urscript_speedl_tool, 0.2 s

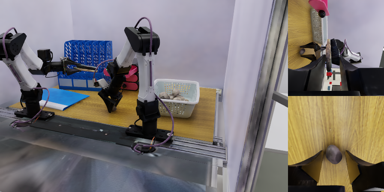R -174 475 1047, -46 87 16, 31 -2 95, 53. L -366 286 1178, 95 3 30, 2 -100 2, 32. Camera 493, 0 36 93, 100 0 0

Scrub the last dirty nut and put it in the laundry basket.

speedl(in_tool([0.001, 0.002, 0.001, 0.00, 0.00, 0.00]), a=5) # right
rq_move(93) # right
speedl(in_tool([0.000, 0.000, 0.000, 0.00, 0.00, 0.00]), a=5) # left
rq_move(255) # left
